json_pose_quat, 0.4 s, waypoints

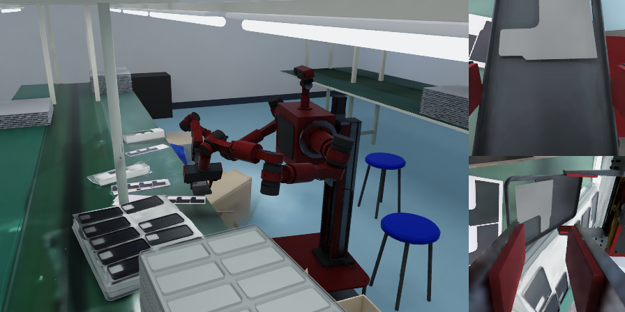R 561 29 163, 7 82 -56, -3 57 82, 25. L 568 163 112, 2 -61 -79, -100 -3 0, 79. Base. Camera 771 1837 862, -20 -92 -34, -98 21 0
{"right": {"position": [0.561, 0.029, 0.163], "rotation": [0.036, 0.002, 0.884, 0.465], "gripper": 0.025}, "left": {"position": [0.568, 0.163, 0.112], "rotation": [0.226, 0.679, -0.659, 0.231], "gripper": 0.079}, "base": [0.000, 0.000, 0.000]}

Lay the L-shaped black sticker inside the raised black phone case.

{"right": {"position": [0.561, 0.019, 0.172], "rotation": [0.037, 0.002, 0.884, 0.465], "gripper": 0.026}, "left": {"gripper": 0.064}}
